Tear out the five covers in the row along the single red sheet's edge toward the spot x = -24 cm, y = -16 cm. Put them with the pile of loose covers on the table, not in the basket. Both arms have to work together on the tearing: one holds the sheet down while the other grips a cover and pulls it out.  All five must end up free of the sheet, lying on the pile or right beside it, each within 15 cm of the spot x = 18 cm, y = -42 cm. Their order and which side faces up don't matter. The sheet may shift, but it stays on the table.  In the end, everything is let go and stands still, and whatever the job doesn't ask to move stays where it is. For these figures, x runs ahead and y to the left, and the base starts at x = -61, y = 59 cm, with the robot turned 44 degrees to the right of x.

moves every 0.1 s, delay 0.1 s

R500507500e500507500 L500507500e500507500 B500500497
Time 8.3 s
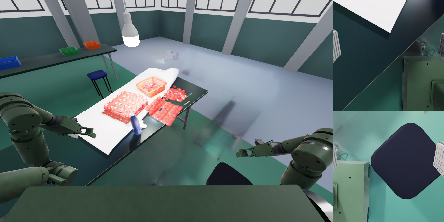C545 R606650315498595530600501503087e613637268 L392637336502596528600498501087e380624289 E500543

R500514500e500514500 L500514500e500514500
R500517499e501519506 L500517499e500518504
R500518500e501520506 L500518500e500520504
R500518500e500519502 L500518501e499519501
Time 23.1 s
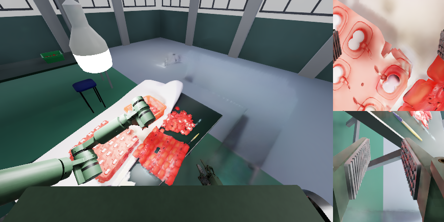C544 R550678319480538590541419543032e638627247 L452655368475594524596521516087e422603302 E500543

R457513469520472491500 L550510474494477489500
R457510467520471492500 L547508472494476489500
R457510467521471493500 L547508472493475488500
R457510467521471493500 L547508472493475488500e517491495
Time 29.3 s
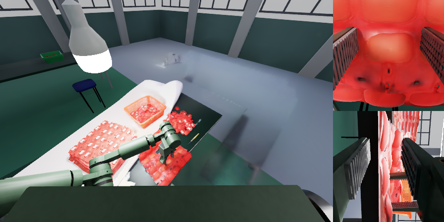C544 R505686293416501554499400501032e623630265 L505688329506600495568499573060e438606291 E500543

R474500509
R481500507
R487500505
R494500502500501500468
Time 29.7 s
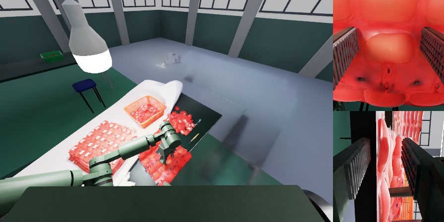C544 R496687296416501554499400500032e617631266 L505688329506600495568499573060e438606291 E500543

R498500501500501500468
R500500500500500500478
R500500500500500500492
R500500500500500500492
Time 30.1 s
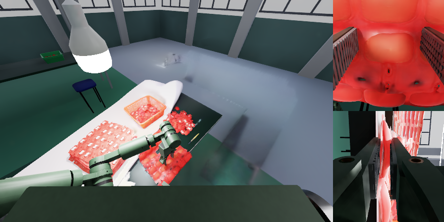C544 R496687296416501555499400500008e617631266 L505688329506600495568499573060e438606291 E500543

R500500500500500500492
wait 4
R500495500500500500507
R500489500
R498479506499500501500
R496471512
R515478529493507505500
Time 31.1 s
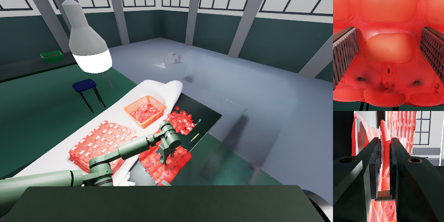C544 R495678298416501555500400501009e622629268 L505688329506600495568499573060e438606291 E500543

R535490543487512508500
R541495545485513509500
R542496546484514509500
R542497545484513509500
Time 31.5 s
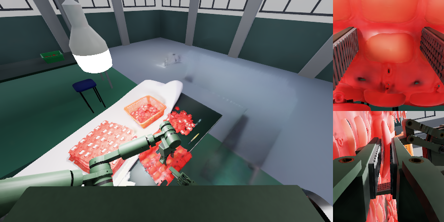C544 R511675318429505570515404522008e631625270 L505688329507600495568499573060e438606291 E500543

R543497545485513509500
R543496546485514509500
R542496546485514509500
R540496547486513510500
